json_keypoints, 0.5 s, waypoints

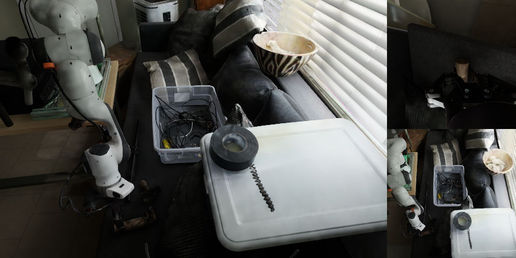R 154 -644 -292, 6 -33 -94, -19 92 -34, 39. Camera 366 -1152 624, 11 75 -66, 99 -15 0
{"arm": {"points": [146.9, -604.3, -178.7, 159.9, -671.4, -281.6, 148.7, -617.1, -301.6]}}

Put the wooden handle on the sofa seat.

{"arm": {"points": [153.8, -607.2, -177.4, 168.3, -683.4, -276.9, 155.1, -611.6, -303.5]}}
